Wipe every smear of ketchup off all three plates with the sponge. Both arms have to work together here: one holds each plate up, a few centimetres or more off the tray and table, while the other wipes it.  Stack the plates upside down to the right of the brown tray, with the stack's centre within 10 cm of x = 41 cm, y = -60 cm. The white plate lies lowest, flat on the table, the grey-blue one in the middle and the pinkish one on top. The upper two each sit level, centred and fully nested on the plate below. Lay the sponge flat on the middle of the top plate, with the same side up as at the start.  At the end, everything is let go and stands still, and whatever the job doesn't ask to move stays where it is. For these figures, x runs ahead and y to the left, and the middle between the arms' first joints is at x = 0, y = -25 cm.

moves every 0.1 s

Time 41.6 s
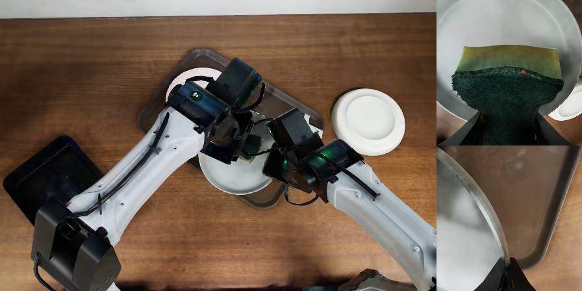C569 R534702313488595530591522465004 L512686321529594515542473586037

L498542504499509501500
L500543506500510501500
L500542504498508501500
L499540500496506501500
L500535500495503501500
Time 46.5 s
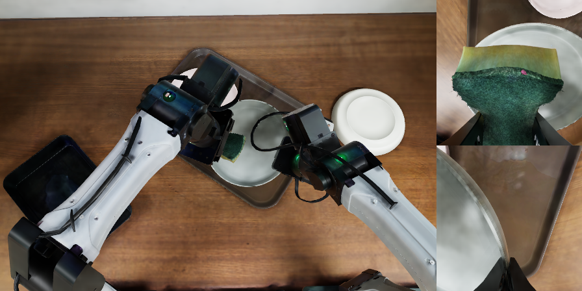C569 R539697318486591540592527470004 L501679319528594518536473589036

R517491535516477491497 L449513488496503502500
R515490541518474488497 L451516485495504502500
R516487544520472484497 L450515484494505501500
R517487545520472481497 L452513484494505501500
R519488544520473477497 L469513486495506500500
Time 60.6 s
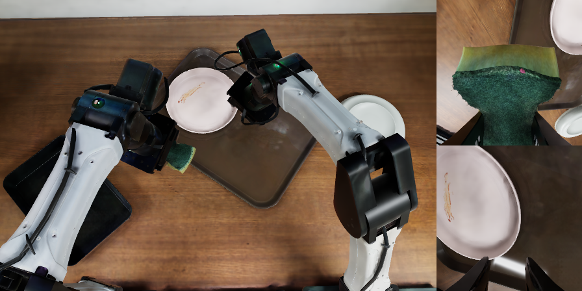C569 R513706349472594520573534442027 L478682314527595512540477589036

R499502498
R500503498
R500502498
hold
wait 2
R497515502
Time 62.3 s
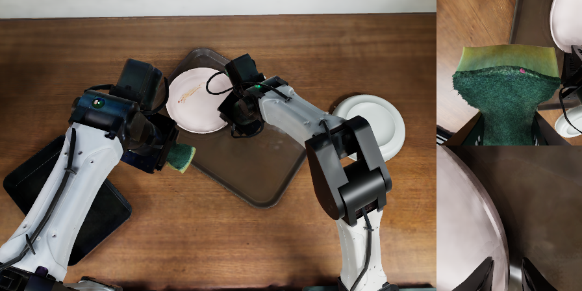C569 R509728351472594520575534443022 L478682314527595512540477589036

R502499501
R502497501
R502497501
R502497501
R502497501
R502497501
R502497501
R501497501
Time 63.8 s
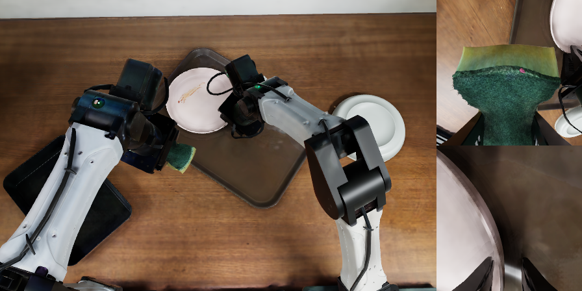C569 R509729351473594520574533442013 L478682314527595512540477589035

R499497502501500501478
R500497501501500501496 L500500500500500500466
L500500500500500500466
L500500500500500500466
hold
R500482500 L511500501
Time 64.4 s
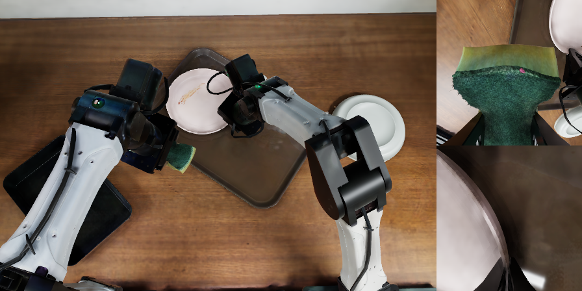C569 R509728351473594520574533442004 L478682314527595512540477589035

R500465500 L521500503
R502452498502499500497 L530500504
R501443500505498501497 L533501506
R507444492509496500497 L532501506
R514448482511493498497 L532501507
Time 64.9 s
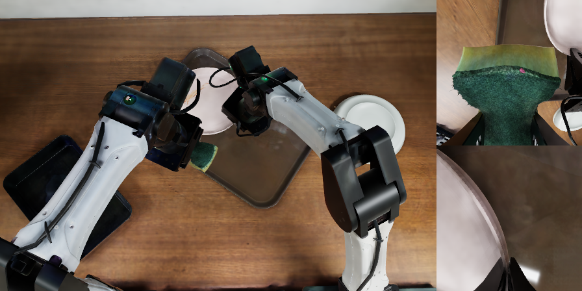C569 R513715345476595518576530442004 L490682315528595511541477588034

R525462463511491494497 L531501507
R532476451509489491497 L532500507
R534484446509487489497 L532501506
R534484448510487489497 L532501506
R534482449511487490497 L532501506
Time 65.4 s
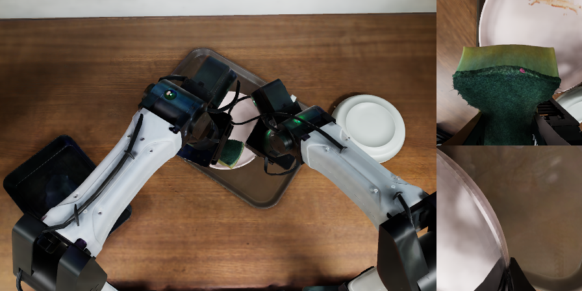C569 R527706323483596524585526454004 L503682317528595511541478588034

R535482450511487490497 L532501507
R524488468507491492497 L521501505
R512494487504494494497 L510502503
R503500499502496496497 L503501502
R501502499501497497497 L503501502
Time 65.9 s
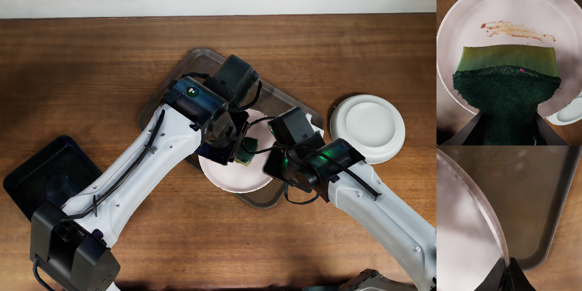C569 R534702313487595530590524463004 L510682318528595512540478589034

R501502498500498498497 L503501501
R500502499 L502502500
L502501501
hold
hold
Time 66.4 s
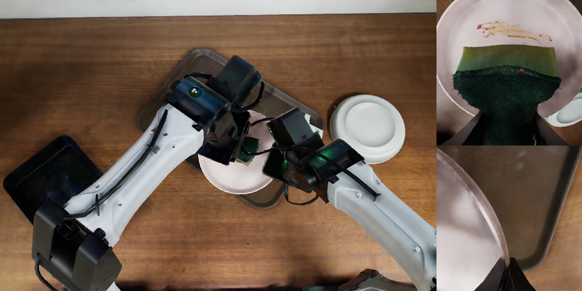C569 R534702313488595530591523465004 L510682318527596512540478589034

hold
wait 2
L503513506501501498508
L507526512501501497500
L503536509498502499500
L497545501494502501500
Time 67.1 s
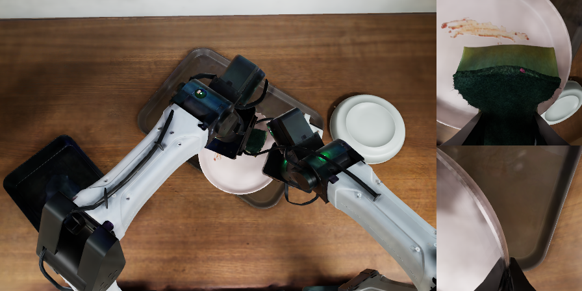C569 R534702313488595530591523465004 L514686324531593518539470587035

L496544500494502501500
L494537497495500500500
L492533494494500501500
L491530491494499501500
L491529492494498501500
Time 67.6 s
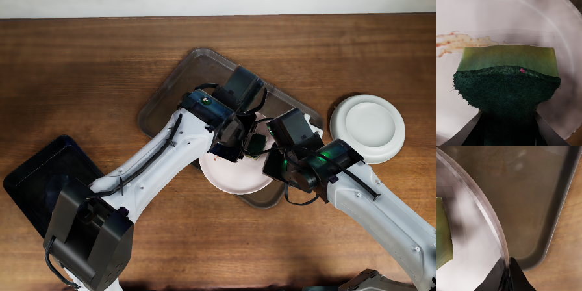C569 R534702313488595530591523465004 L515696326532593518539470587035

L488528478495493499500
L486526465495487497500
L486516466495488498500
R498493504503500502497 L491506474496492500500
R498493505503500502497 L499500499497502502500
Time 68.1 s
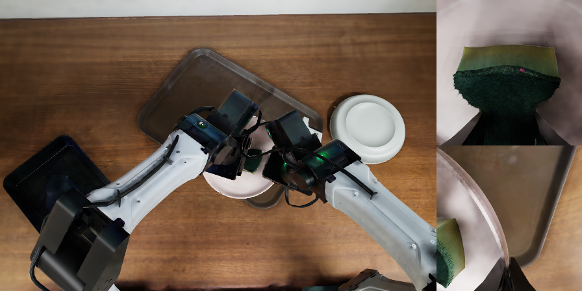C569 R535704311490596527592520465004 L514703319533593518529472591035

R498493505503500502498 L502495515497509504500
R498493504503500502498 L508492529498515506500
R499494503 L511492535499518507500
R499494502 L503496524500514505500
R499495502 L496500513500509502500
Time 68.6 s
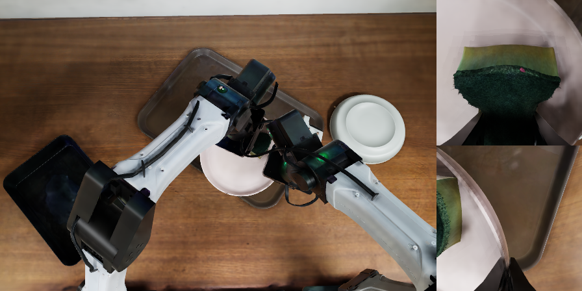C569 R535703312490595530591521465004 L519699329528595512545476586035

R498496501 L485507492500499499500
R498497501 L478513478499491497500
R497498500 L476515466499486495500
R498498501 L475516458496484495500
R499498502 L482514469495488498500
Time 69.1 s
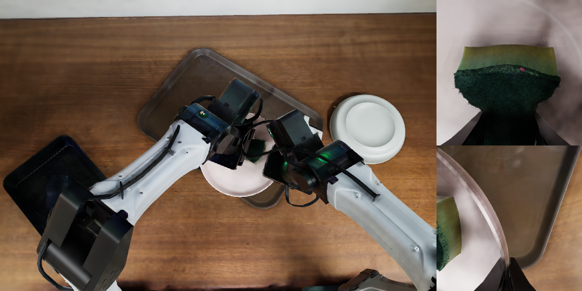C569 R534703312488595529592522466004 L515701323535591521533467588035

R499498502 L490510480494495500500
R499498502 L499505497493503503500
R499498502 L502501508492509505500
L504500515492511504500
L504499517494512502500
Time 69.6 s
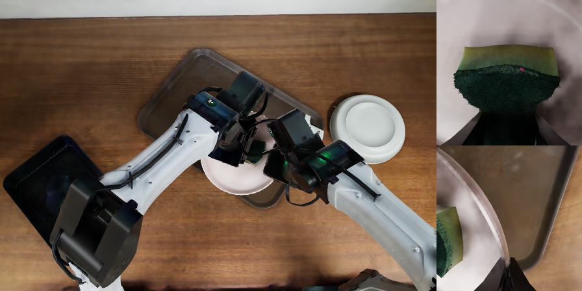C569 R535702313489595531591521465004 L516700324530595512538477589035

R498499499 L497502507497507499500
R498500499 L492506499499502497500
R498500499 L489509489502497495500
R498500498 L485510480504495494500
R497500498 L485507481500496496500
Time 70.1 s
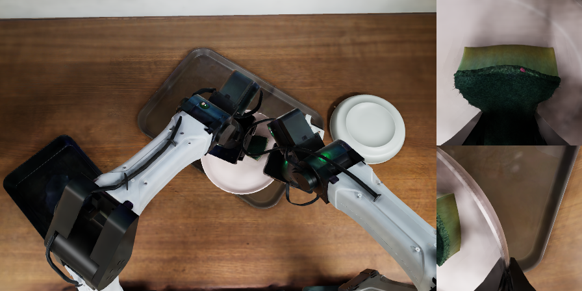C569 R535702313489595530591522465004 L516700326537591518538468587035

R498500499 L487506484495498499500
L490504490493500502500
L491502491492501503500
L491492492493500502500
R503500502 L492485494496500501500
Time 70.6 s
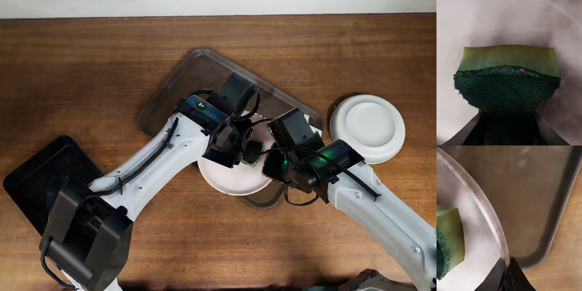C569 R533702313486594530591524466004 L514699323534593513538474589035

R503502500 L492475493498500501500
R504503499 L491465492500500502500
R504504499 L491455490502500504500
R504503499 L491447489503500504500
R503503499 L495457493505500502500
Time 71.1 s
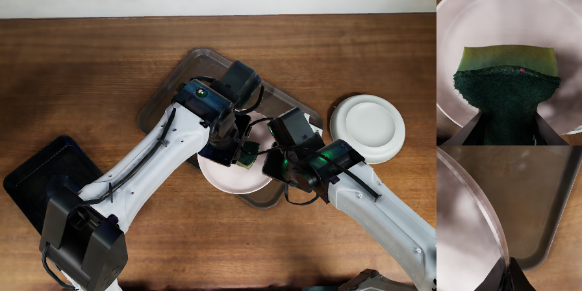C569 R534701313487594531591524466004 L511688319527596509540481589034

R502503498 L497471498506499499500
R502503498 L495485497503499500500
R501503498 L494491496
R501503498 L495490496
R501503498 L496490496
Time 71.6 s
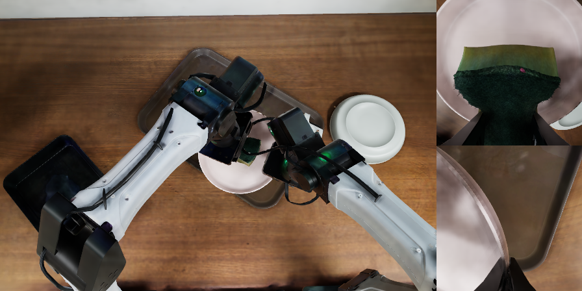C569 R534701313488594531591523466004 L511685319526596511540479589034

R501503498 L497490497
R501503498 L498491498
R501503498 L499495499
R501503498
R501503498
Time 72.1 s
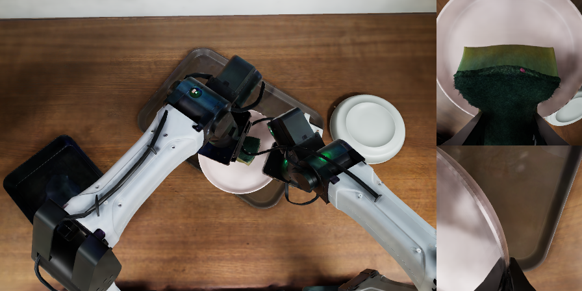C569 R534701313488594531591523466004 L510682319527595513540477589034

R501503498
R501502499
R500501499
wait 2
R510499500501498499497 L491500498
R521497501504496499497 L482499495
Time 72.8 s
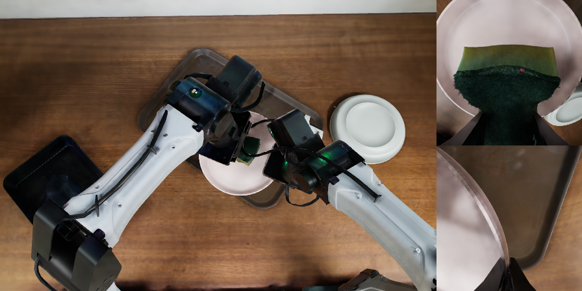C569 R535703312489595530591522466004 L510681318527595513540476589034

R523489514510490498497 L474499493
R520480529516484497497 L468502490
R513474544522477494497 L467508494497501501500
R512472550524473491497 L467512498497502501500
R514469551526471487497 L467517511497503501500
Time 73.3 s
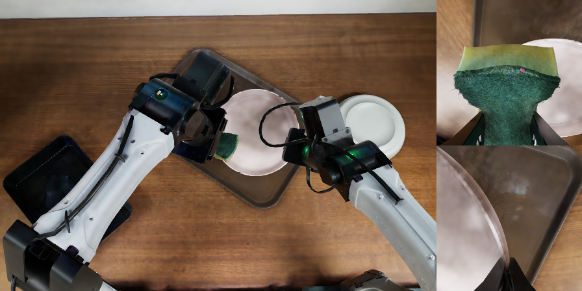C569 R544696327486585550596523487004 L498679319527595517537474589034

R517469551526471483497 L467520521497504501500
R520469548526472479497 L468524533496504500500
R522471546526474477497 L470529543496505500500
R525475542525476474497 L472530550496505500500
R527479538523479472497 L472527552498506499500
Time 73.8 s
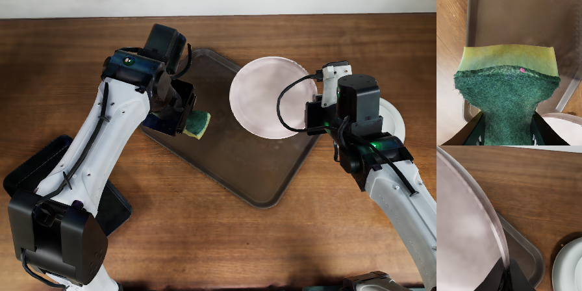C569 R554683348488563577598498518004 L484685335525596515536476590034

R530487531520481469497 L476527547498508499500
R532493526519483467497 L480530541497509500500
R533496521518486465497 L491536529495513502500
R534498518517488465497 L499540520494516504500
R535500514515490463497 L508544510492520506500
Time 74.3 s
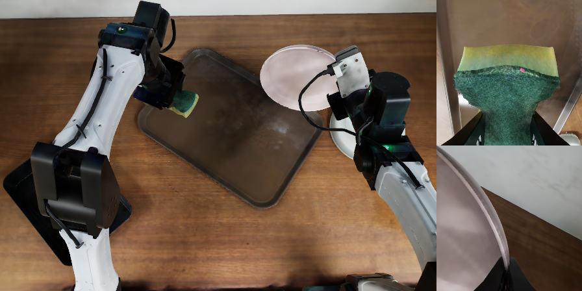C569 R568675359496538592586454523004 L478694350524597510545480587034

R536502512514492463497 L512547505492522508500
R535503508513494462497 L518549501492524509500
R535505506512496461497 L519551499491525510500
R535507502511498461497 L516549499492523510500
R535508500509500460497 L512548500493521509500
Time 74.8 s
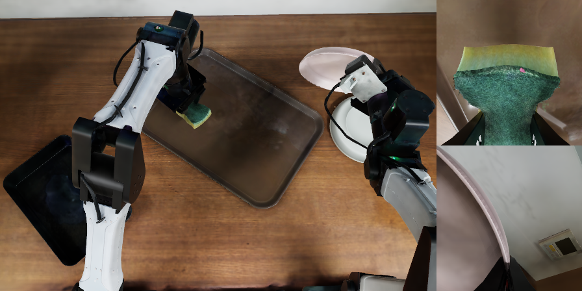C569 R583672362508513599555417507004 L486709351515599496569493572034

R534509496508503460497 L507543499494517507500
R533509494508504460497 L503539499495513506500
R530512493506505463497 L500535498496508504500
R528517493503506467497 L499532499497505503500
R519522495501504474497 L499531498497504502500
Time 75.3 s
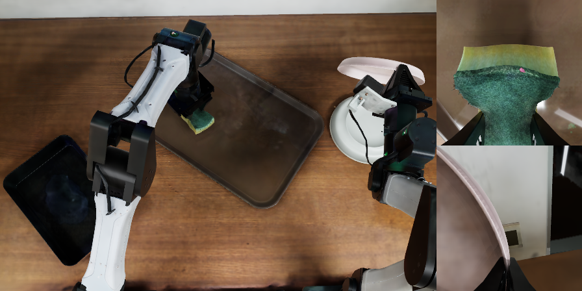C569 R596673359517492598514402489004 L487717352510599493576497564034

R514527497499503480497 L498533494496503502500
R507522499497501487497 L498533491494503502500
R504514500497500492497 L497530488493503502500
R503503500499499495497 L497527489493503502500
R503502500500500497497 L497526489493502502500
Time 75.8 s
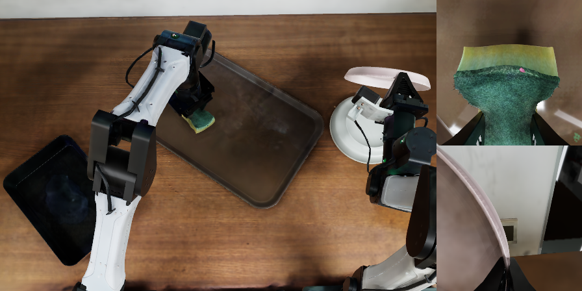C569 R598678358518491598502400490004 L487719353510599495577496564034

R503502500 L498526489494502502500
R503503500 L497526490494502502500
R503503500 L498523491494502502500
R502502500 L499514494496501501500
L500504497
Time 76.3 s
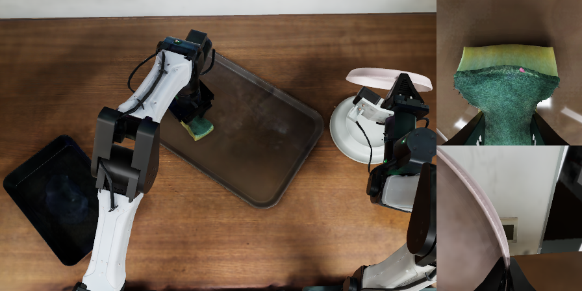C569 R598679358518491598500400491004 L487725351508599489578501563034

hold
hold
hold
hold
R498509502498500500497 L500499500500500500521
R496518504496500501497 L500500500500500500521
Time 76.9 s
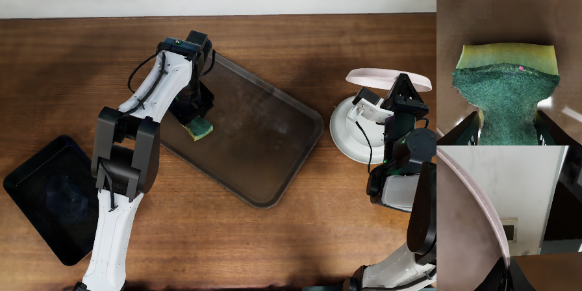C569 R598680358517492598500400492004 L487725350508599488578501562049

R496523504496500501497 L500499500500500500526
R496522503 L500499500500500500515
R497516502 L500499501501500500512
R497514501 L500499501501500500506
R496507500499500500514 L500483501
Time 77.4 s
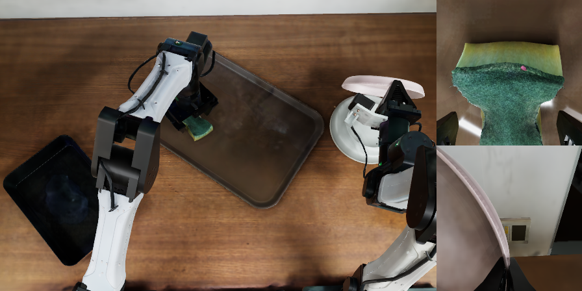C569 R599687359517494598501400494005 L487726350507599487578502562074

R496503500 L500466502
R496502499500500500506 L502450506
R496503499 L504440513506500498500
R495507493498500501507 L502441510508501498500
R494510487496500501509 L498447505508502499500
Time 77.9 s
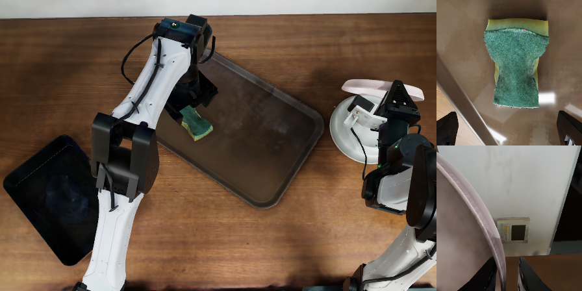C569 R598689358517495598501400495019 L486711348506599484578505562074

R493512481495500501513 L488453490508506500500
R493509478495500501509 L481449484512509500500
R493509476494500501510 L470450470514512501500
R494509475493500501506 L462456463515515502500
R495515477491500501509 L456465456514516504500
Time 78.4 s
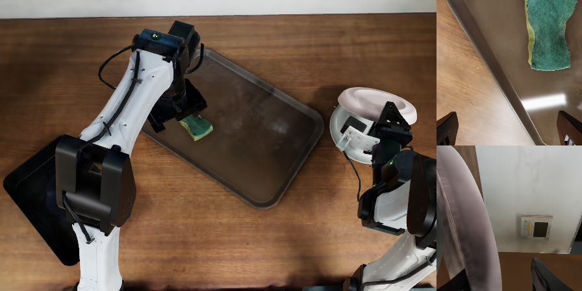C569 R595698348517509598504400508037 L478699335503600493586501550074

R494519478489500501506 L452470456513517505500
R495522480488500502507 L452472456513517505500
R496522482487500502500 L453472456513518505500
R497518485487500502506 L454473456513519505500
R498513487487500502500 L455474456513519506500
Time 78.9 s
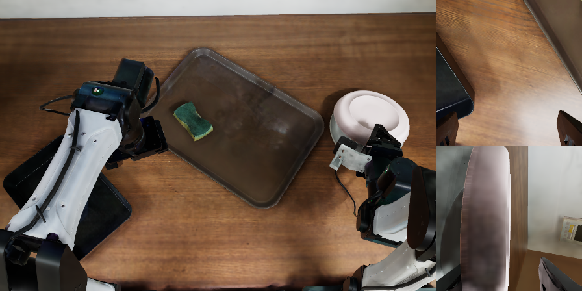C569 R593713339516534593509406533048 L460690313499600506595499531074

R499502488489500501500 L469481473510514505500
R500494489490500501500 L483488490507509503500
R501488490490500501509 L493495500503505502500
R501484493489500501509 L495498501
R502482492483500502516 L495497502
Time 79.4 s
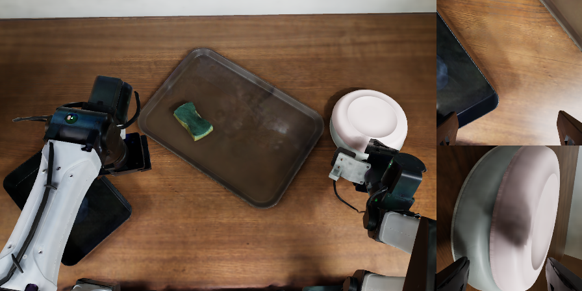C569 R591719330512561578514421560061 L455687308497599512598500520074

R505476492479499502512 L495497502
R508466507476499501518 L496497502
R510462521474499501513 L498497501
R512464537471499502517 L499497500
R511473542467500503512 L499497500
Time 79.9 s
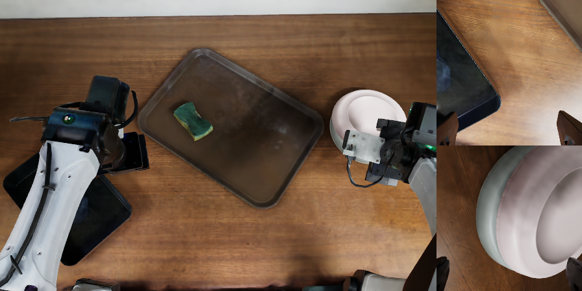C569 R593711330505593537519463591090 L454686309497599513598501521074

R512495562471499503506
R514513578477499501500
R511524562485500500500
R506523539492501500500
R501512514494501500500
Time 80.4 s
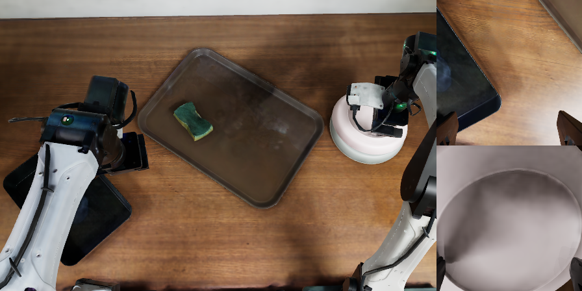C569 R598717353501600509518491598094 L454686309497599513598500521074

R499515505493501501500
R496515491490501501500
R495516485490501501500
R494516481490501501500
R493516477491501501500
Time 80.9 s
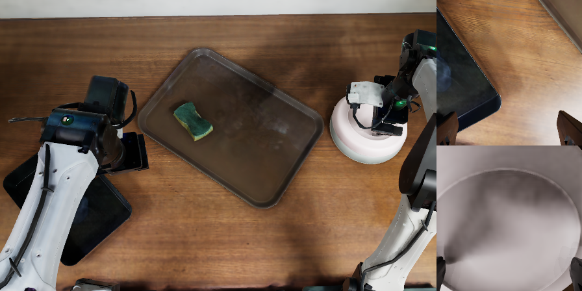C569 R598719351500600503519497598094 L454686309497599513598500521074

R493515474492501501500
R493511475494501501500
R494506478496501500500
R494506478495501500500
R494476478499501500500
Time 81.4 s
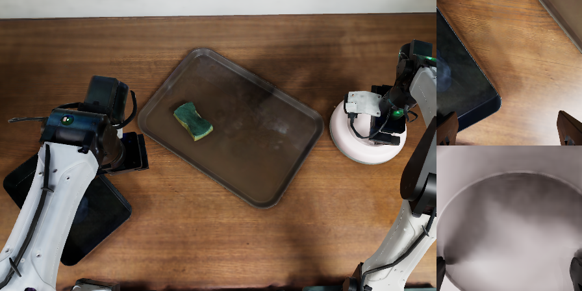C569 R597721346500600502519498598094 L454686309497599513598500521074

R494446477503501499500
R495448484505501499500
R499458499508501498500
R499481498504501499500
R498492497
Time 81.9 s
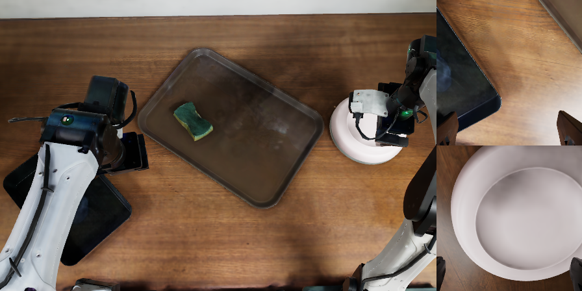C569 R596709342501600505519495598094 L454686309497599513598500521074

R498492497
R498492496
R498492497
R499493499
R499494499
R499498499
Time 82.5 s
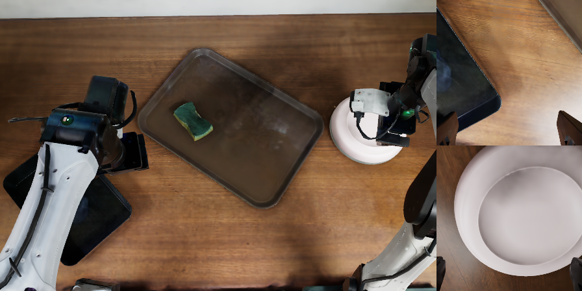C569 R595707342501600506520494598094 L454686309497599513598500521074

hold
hold
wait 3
R484491498500501500500
R468483497500504501500
R452480511502508501500
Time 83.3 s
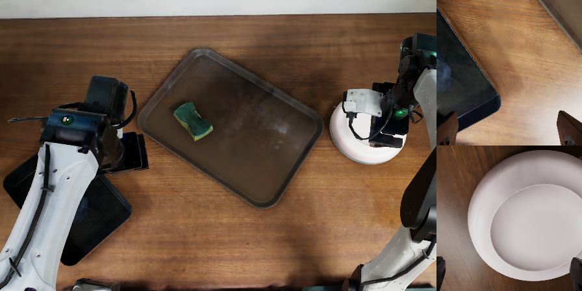C569 R588705340500600504520496598094 L454686309497599513598500521074

R446483525504513502500
R441489539506517502495
R438495544505521503495
R433506539501522504495
R431511534500523505500
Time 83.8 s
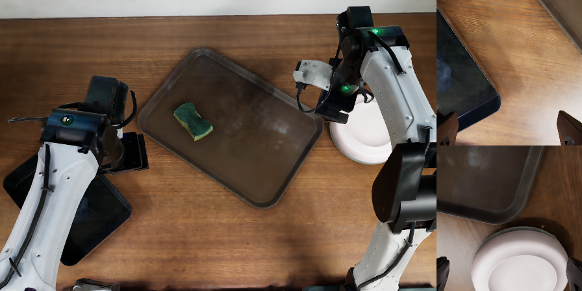C569 R561699353498599511535491593087 L454686309497599513598500521074

R429511529501523505500
R428510525501523505500
R426511518500523506495
R425513514500523506495
R425515507499522506495
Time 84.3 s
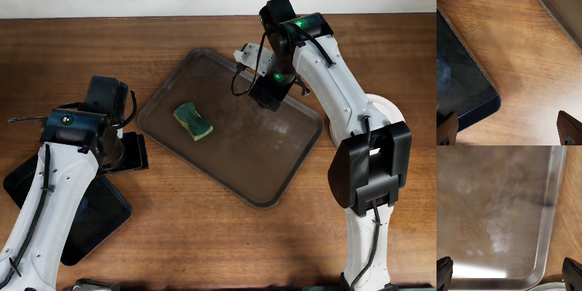C569 R529700358494599513555492583082 L454686309497599513598500521074

R424516503499522506500
R424517496499521506500
R425518492499521506500
R426519487498521506495
R427519484497521507495
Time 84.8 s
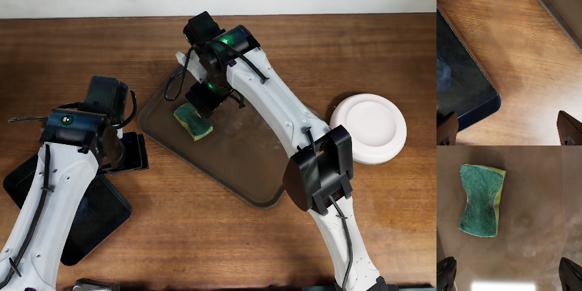C569 R496702352488598515570498571076 L454686309497599513598500521074

R453518491498516505500
R478516499498512502500
R495512506499508501500
R501512511500505500500
R502513510499503500500
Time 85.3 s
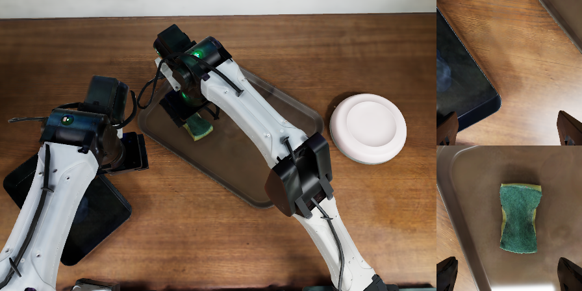C569 R486703348487598514577501564075 L454686309497599513598500521074

R502513510
R502512508
R501508505
R498502502
R497499502
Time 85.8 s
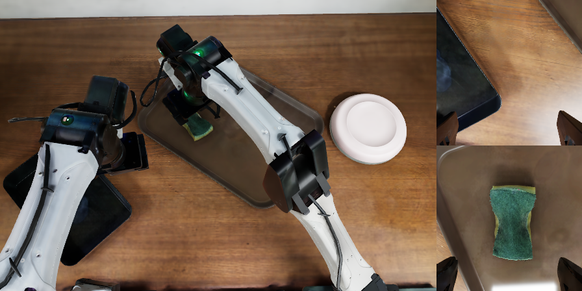C569 R487707350488598514578501562075 L454686309497599513598500521074

R498499501
hold
hold
hold
R499516502
R499531504500499499500
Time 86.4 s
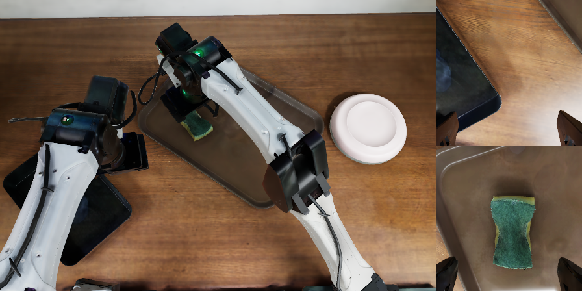C569 R485708352485597517578501562075 L454686309497599513598500521074

R503544500498498497500
R506546498497498497500
R507540497497498497500
R508534495497498497500
R507529495497498497500
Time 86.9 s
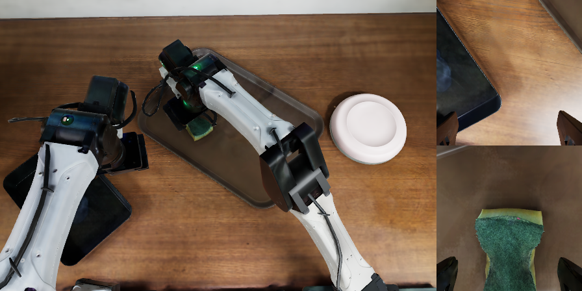C569 R485722354485597517578501562075 L454686309497599513598500521074

R507526494497498497500
R507523494497498497500
R507521494497498497500
R507514494497498497500
R507508495497498497500
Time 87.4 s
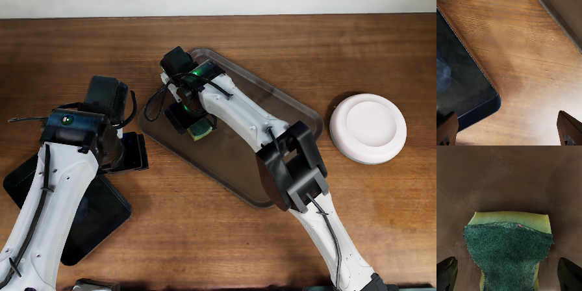C569 R485727354486598516578501563075 L454686309497599513598500521074

R507506495498499498495
R506505495498499498495
R507505495498499498492
R506504495498499498492
R506505495498499498492
